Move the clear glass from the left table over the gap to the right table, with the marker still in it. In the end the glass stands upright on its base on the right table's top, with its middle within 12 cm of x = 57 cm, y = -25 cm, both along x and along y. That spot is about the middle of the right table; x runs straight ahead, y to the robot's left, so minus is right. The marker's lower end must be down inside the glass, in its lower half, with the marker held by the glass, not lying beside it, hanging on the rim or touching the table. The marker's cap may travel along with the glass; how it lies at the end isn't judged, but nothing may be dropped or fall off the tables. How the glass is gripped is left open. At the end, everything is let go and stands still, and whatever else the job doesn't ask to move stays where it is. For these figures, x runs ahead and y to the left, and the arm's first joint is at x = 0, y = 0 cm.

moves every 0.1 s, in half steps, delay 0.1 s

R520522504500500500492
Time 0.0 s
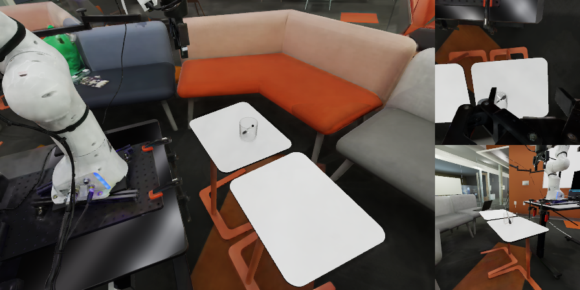C545 R463581434495600496464502593088e384477357

R542542510500500498492
R552552512500500498494
R566564512500500498491
R572568514500500498490
R578570518500500498492
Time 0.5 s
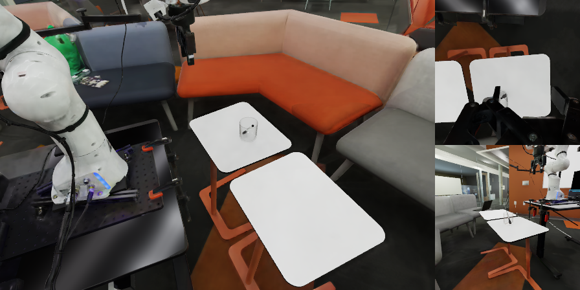C545 R469588436496600497464502593074e390476361

R564550518
R566550520500498500490
R570552522500498498490
R578560524500498498492
R564550520
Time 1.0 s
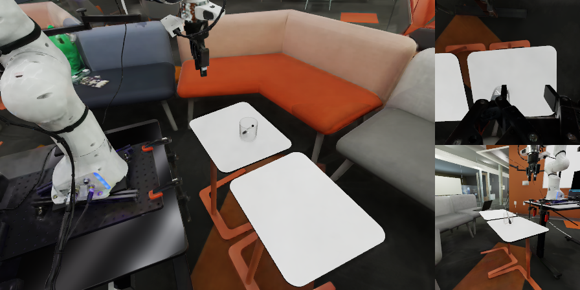C545 R479599437497600496463502593060e403476368

R566554520500502498490
R570558520500502498490
R578566522500502496492
R564552518
R566558520500502498490
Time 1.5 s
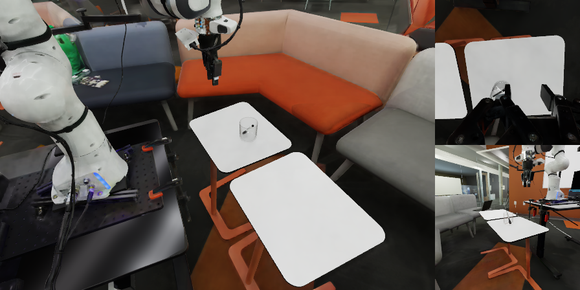C545 R489610440497600496463503593050e417479374

R568560520500502498490
R576568522502502496493
R564554518
R564560518500502498490
R566564518500502496490
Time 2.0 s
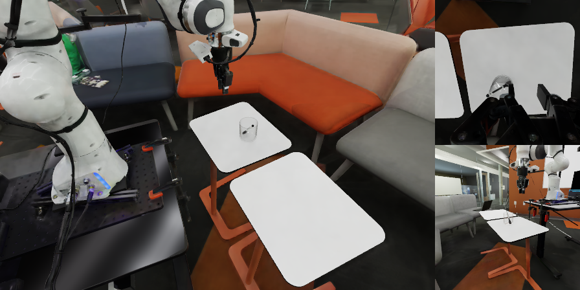C545 R498621442498600496463503593039e430484379

R574570522500502496492
R560558520
R560564520
R562568522
R566570522500500494500
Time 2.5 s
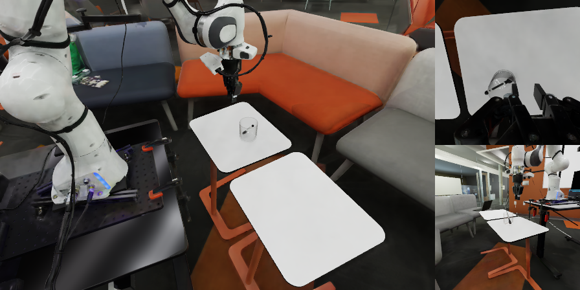C545 R506632443498600496464503593030e442491383

R558560520
R552556518
R546548518
R542542516
R540536514
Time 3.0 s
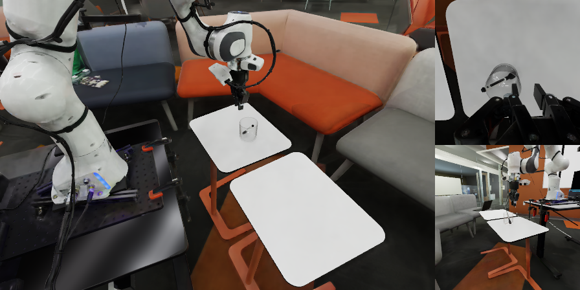C545 R513643445498600496463503593030e450499387

R536530512
R532524512
R530520510
R528518510
R528518510500500494500
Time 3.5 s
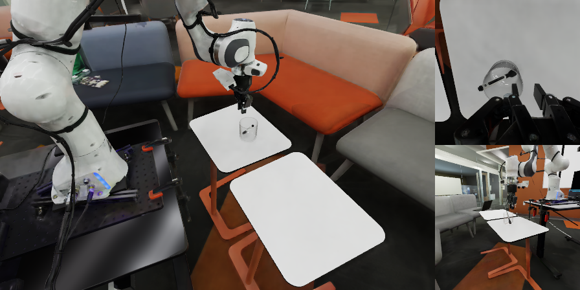C545 R516649446498600496463503593030e454504389

R528518508500500494500
R524514508
R520508506
R518504506
R518500504
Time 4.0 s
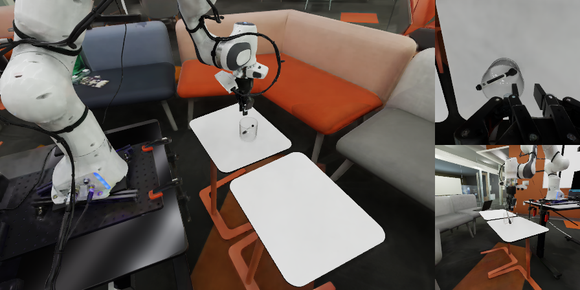C545 R518651447499600497463503593030e455506390

R518498504
R516498504
R512500504
R508502504
R504502502
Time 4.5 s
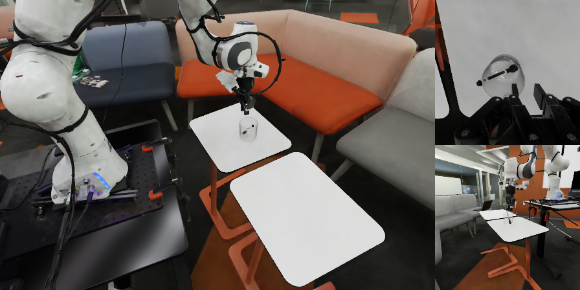C545 R519651447500600496463504593030e455506390

hold
hold
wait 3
R500528502
R500558504
R500574506
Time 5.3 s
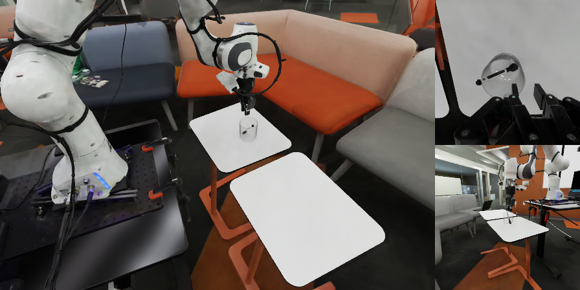C545 R520652447501600496463504593030e456508391

R500582506
R502578506
R504558504
R506538504
R506520504
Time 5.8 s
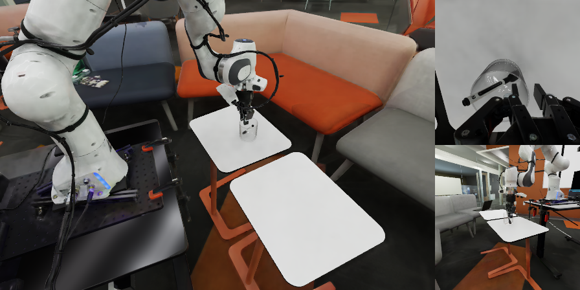C545 R519666447500600496463504593030e460516394

R506508504
R506502504
R504500502
R502502502
hold
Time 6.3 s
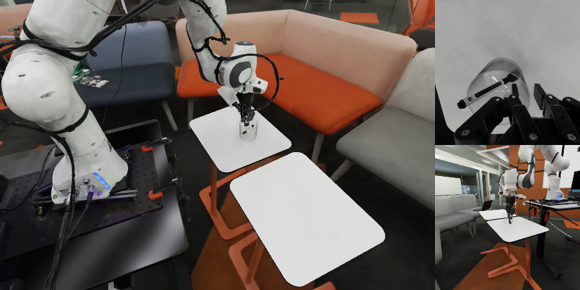C545 R520668448501600497463503593030e461518395

R500504500500502500470
R500504500500502500470
R500502500500500500473
R500500500500500500484
R500498500500500500494
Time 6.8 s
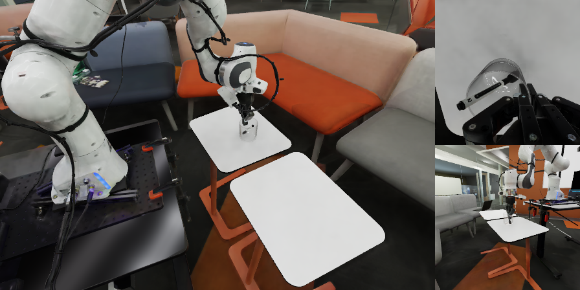C545 R520668448501600496464504593005e461518395

R500498500500500500495
R500482500500500500495
R500468500500500500495
R500438500
R498412498
R494418496
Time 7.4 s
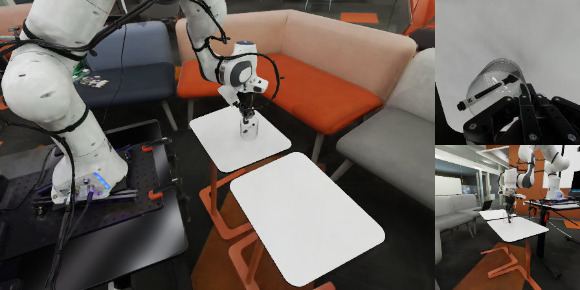C545 R521666449502600497464503593005e461517395

R482436490
R474458488498500506495
R470474486498500508495
R470482486498500508495
R472482488498500508495
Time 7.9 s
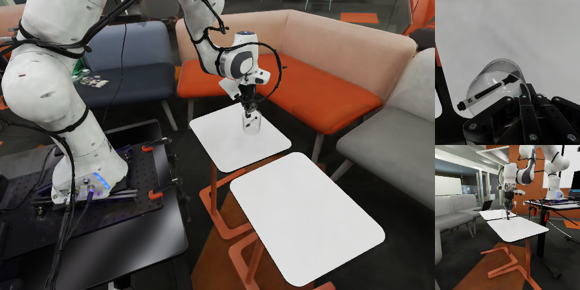C545 R523659449504600497464504593005e458513394

R478480490500500506495
R488482492
R494488494
R500496496
hold
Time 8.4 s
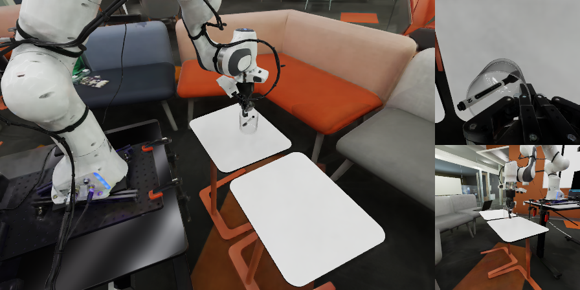C545 R520656448501600497464504593005e457510392

R502504502
R502506504
R502504504
R502504504
R502504504
R504504504
R504504504
R504504504
R512504478
R522502452
R530502426
R534500408
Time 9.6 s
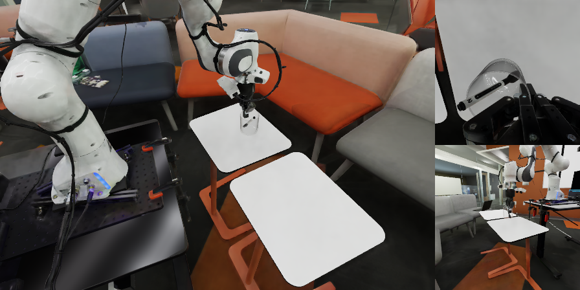C545 R521656445500600496464503593005e458510391

R534496402
R532492402
R530486404
R528482406
R528482406
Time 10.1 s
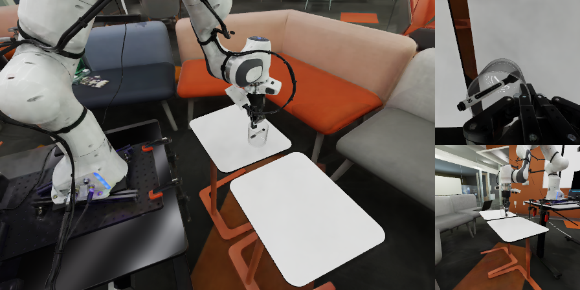C545 R528658427499600496464503593005e461509383

R528482406
R528484406
R528484406
R530484406
R530486406
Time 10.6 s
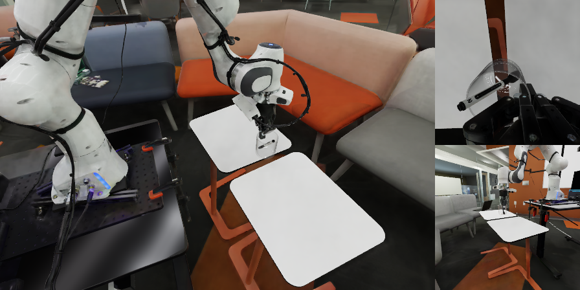C545 R534657410499600496464503593005e463508375

R530486406
R530488406
R530488408
R530488408
R532490408
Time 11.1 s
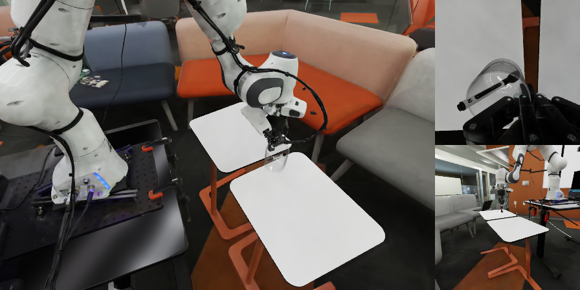C545 R539657392499600497464503593005e464507367

R536490408
R538494408
R542496408
R542502410
R542516412
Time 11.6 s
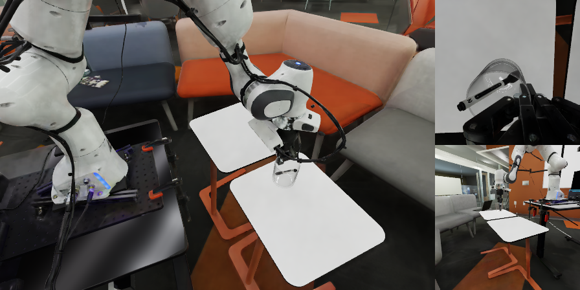C545 R544656375499600497464503593005e465508359

R540526420
R538534430
R536534444
R530526464
R526528478
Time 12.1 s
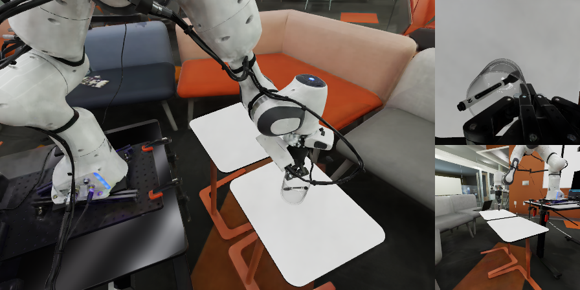C545 R548659361499600497464502593005e467511353

R522528486
R518530488
R518530488
R518528486
R520524488
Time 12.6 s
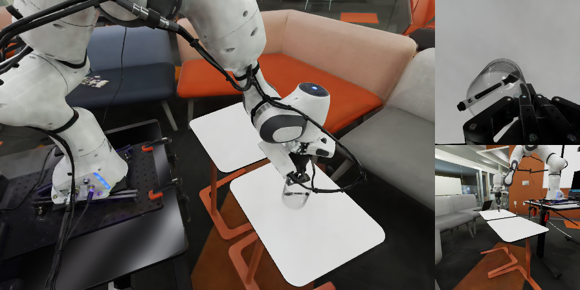C545 R549663359498600498464502593005e469514352

R520522488498500494495
R520522490498500494495
R520520492498500494495
R518516492498498494495
R518512492498498494495
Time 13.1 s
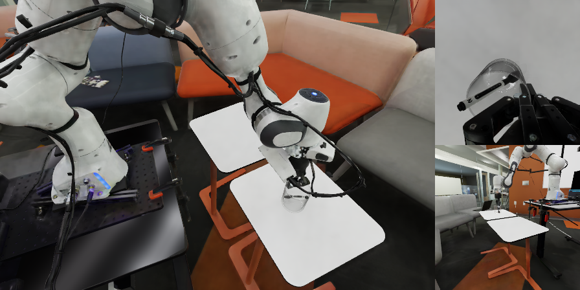C545 R549666359498600498464501593005e470517351

R518508492498498494495
R518506492498500494495
R516504492498500494495
R516506492498500494495
R512506492
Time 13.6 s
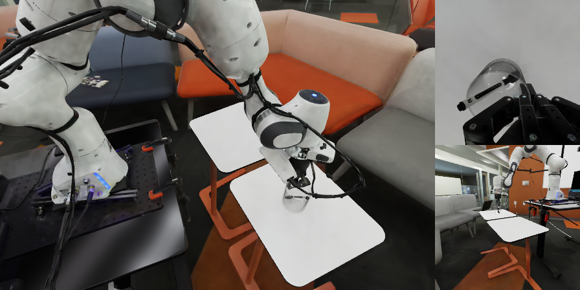C545 R550667358499600498464502593005e471518351

R508504496
R506502500
hold
hold
hold
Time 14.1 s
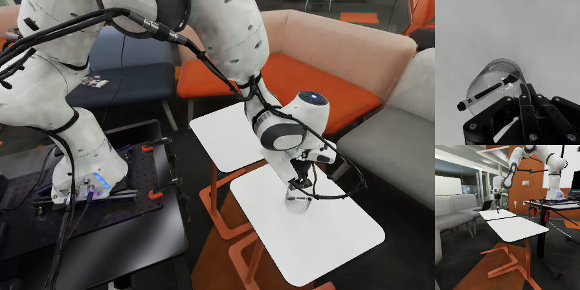C545 R552668358501600497464503593005e471518352

hold
hold
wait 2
R498498500500500500523
R498498500500500500523
R498496500500500500522
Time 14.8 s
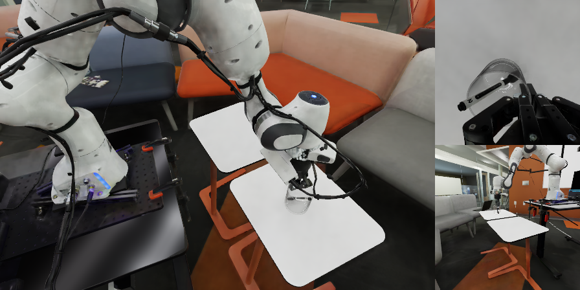C545 R552668358501600497464503593011e471518352

R498494500500500500512
R496460500
R496424500
R494380500
R484348502
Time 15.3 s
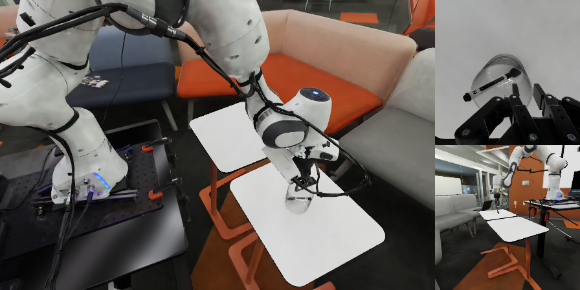C545 R554664357503600497464504593028e470516352

R472378504500500506500
R464420506502500508500
R460464506504500508500
R460492508506500508500
R466502506506500508500
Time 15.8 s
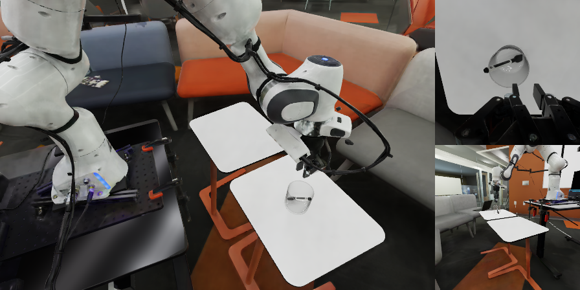C545 R556646357504600494464507593028e463506353

R470500506506500508500
R480494506504500506500
R488490504
R494490502
R496492502
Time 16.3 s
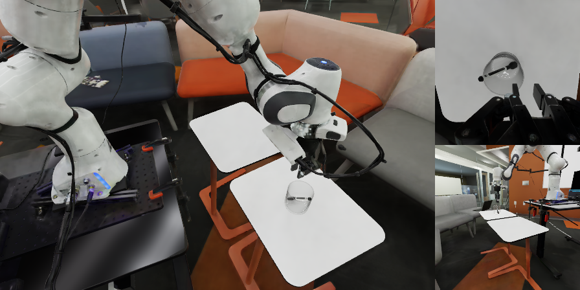C545 R552647357501600497464503593028e462505352

hold
hold
hold
R502504498
R502504498
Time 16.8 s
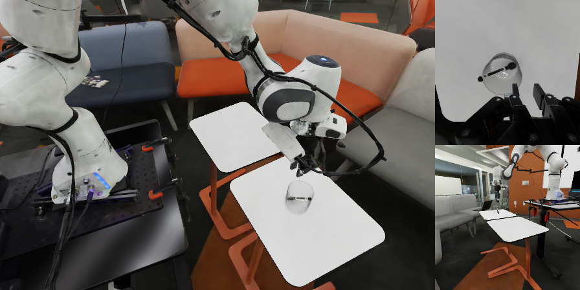C545 R551646358501600497464503593028e462504352

R504502498
R504502498
R504502500
R504502500
R504502500
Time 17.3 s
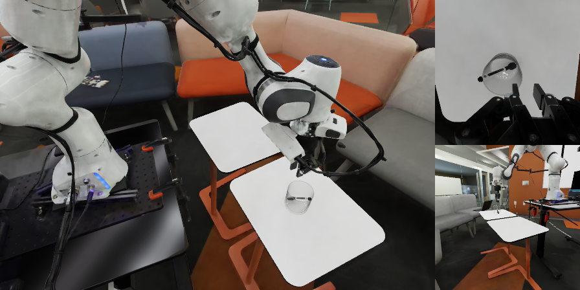C545 R551646358501600497464503593028e462504352

R504502500
R504502500
R504502500
R504502500
R504502500
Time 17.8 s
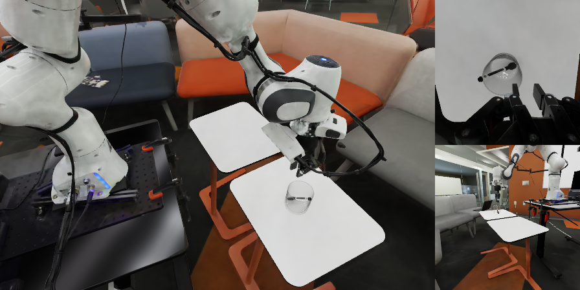C545 R551646358501600497464503593028e462504352

R504502500
R504502500
R504502500
R502504500
R502504500
done
